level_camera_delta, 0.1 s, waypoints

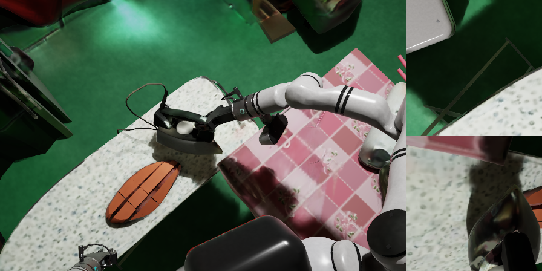R -3 861 331, -68 73 5, -48 -39 -79, 26. L -256 916 -15, -2 97 24, -100 0 -8, 21. Camera 1038, 0 95 32, 100 0 0

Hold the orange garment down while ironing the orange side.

R507499505497504499474 L500500500500500500501
